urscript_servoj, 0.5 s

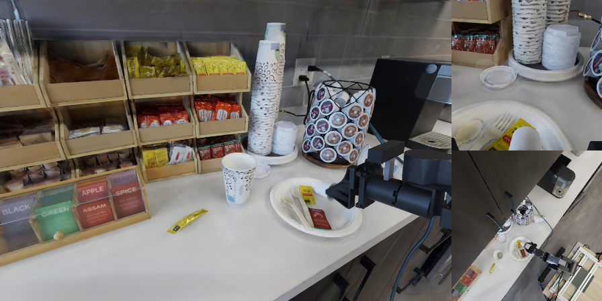R joints 13 110 38 57 7 2, 462 84 52, 97 9 -24, 9 -100 0, 40. Camera 180 544 405, 79 -39 -47, -43 -90 2
servoj([0.2251, 1.9136, 0.6715, 0.9925, 0.1305, 0.0298])
rq_move(116)

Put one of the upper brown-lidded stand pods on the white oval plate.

servoj([0.2252, 1.9580, 0.6670, 1.0368, 0.1306, 0.0312])
rq_move(165)
